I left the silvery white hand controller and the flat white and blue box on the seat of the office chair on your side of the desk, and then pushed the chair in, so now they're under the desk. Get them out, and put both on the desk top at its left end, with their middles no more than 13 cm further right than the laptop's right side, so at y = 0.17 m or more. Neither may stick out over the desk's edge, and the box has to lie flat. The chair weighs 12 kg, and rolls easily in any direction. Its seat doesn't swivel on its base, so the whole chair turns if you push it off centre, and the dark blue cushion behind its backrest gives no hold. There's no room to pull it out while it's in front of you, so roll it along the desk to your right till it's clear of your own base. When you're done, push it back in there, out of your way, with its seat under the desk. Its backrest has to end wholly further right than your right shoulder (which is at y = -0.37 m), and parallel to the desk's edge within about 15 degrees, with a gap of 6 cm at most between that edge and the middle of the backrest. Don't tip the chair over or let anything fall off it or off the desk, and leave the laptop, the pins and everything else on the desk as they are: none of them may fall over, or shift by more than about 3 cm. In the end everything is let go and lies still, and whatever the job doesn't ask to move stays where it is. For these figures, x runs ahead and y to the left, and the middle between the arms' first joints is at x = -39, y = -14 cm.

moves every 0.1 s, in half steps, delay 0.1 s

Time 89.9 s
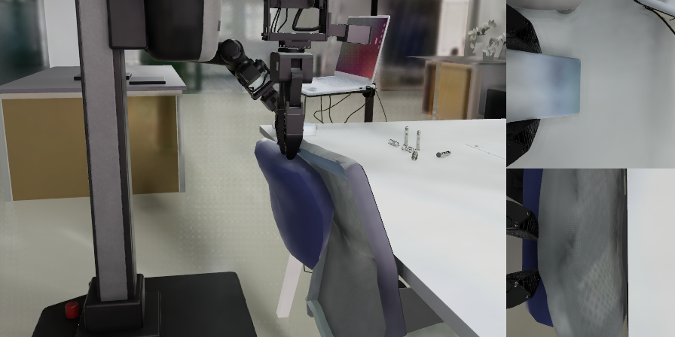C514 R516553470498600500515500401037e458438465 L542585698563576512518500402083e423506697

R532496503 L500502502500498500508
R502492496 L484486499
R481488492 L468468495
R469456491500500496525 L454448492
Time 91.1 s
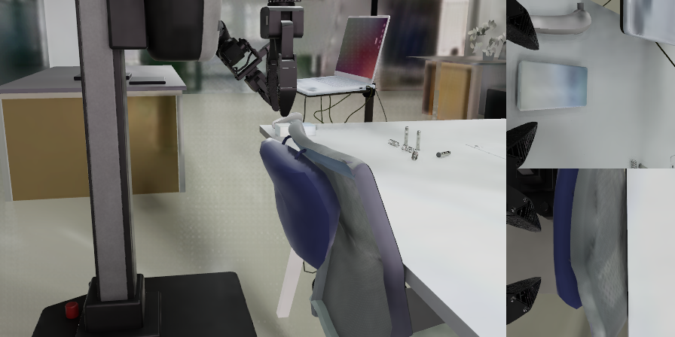C514 R511536469500600500515500401062e449429469 L529569695563576512519500402092e409498697

hold
hold
hold
hold
hold
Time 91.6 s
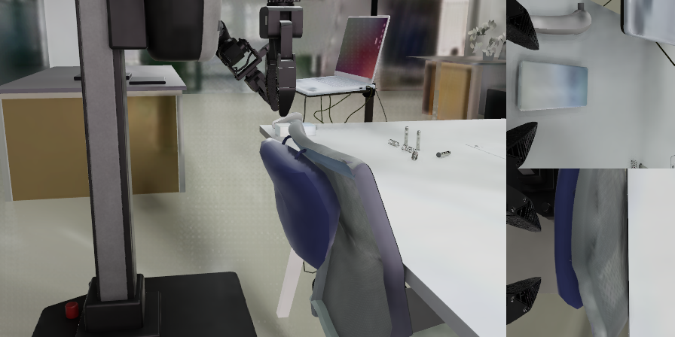C514 R510536469500600500515500401062e449429469 L528569695563576512519500402092e409498697

hold
hold
hold
hold
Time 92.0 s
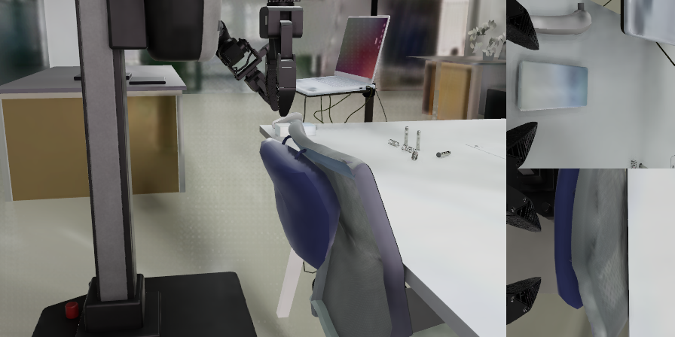C514 R511536469500600500515500401062e449428469 L528569695563576512519500402092e409498697

hold
hold
hold
hold
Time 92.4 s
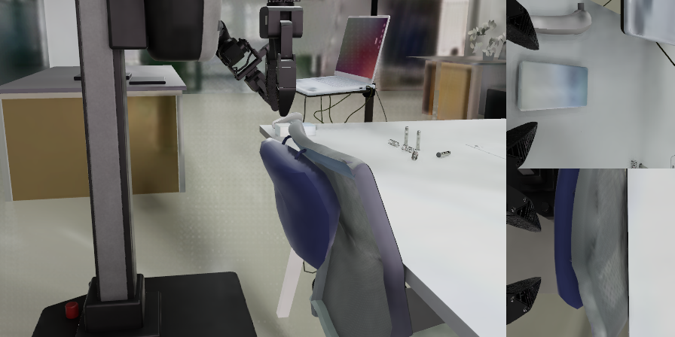C514 R511536469500600500515500401062e449428469 L528569695563576512519500402092e409498697

done
